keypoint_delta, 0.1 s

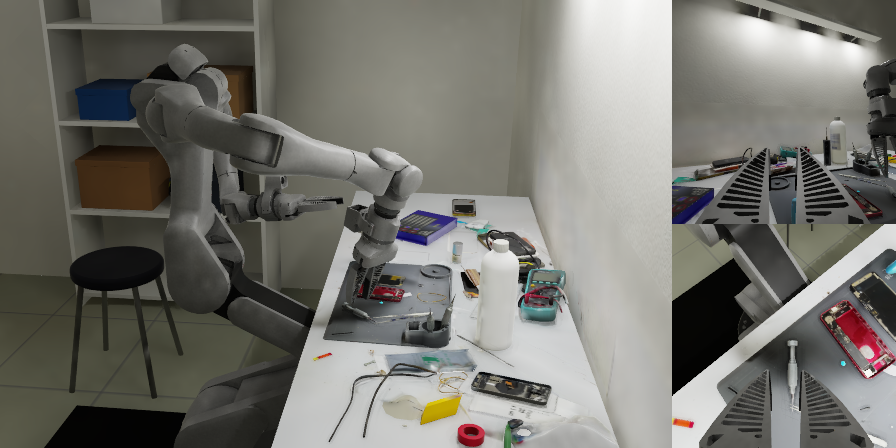R 53 764 1607, -22 95 22, 75 2 66, 39. L -2 665 1992, 88 -19 -43, -44 0 -90, 34. Camera 824, 0 34 94, 100 0 0

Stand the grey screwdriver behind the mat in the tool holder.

R505498503499501497506500503 L500500500498500496502500504
